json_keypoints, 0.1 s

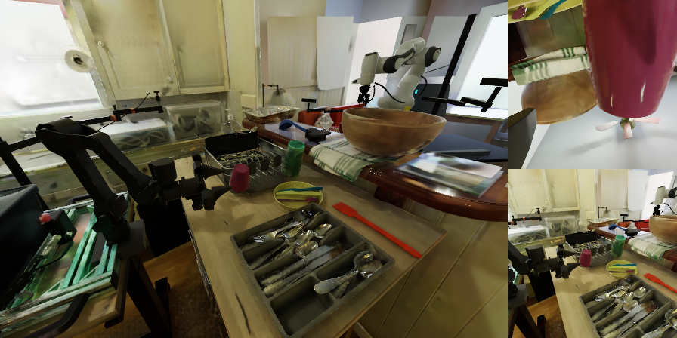R 365 -105 119, 100 -7 -4, 8 96 26, 84. Camera 194 -638 430, 43 79 -45, 87 -49 -4
{"arm": {"points": [245.3, -96.3, 124.5, 360.5, -155.2, 106.1, 369.2, -55.4, 132.5]}}

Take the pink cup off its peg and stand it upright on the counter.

{"arm": {"points": [261.1, -85.3, 114.3, 380.2, -139.7, 107.3, 381.8, -34.3, 113.2]}}
